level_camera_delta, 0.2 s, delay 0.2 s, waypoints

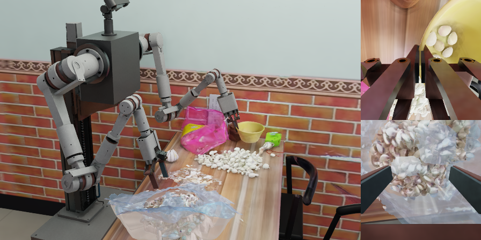R -68 749 1385, 28 96 -10, -36 1 -93, 78. L 291 800 2060, 36 93 -3, 93 -36 -6, 2. Camera 904, 0 34 94, 100 0 0

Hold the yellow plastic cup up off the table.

R520465520504510502500 L510440460500531499498
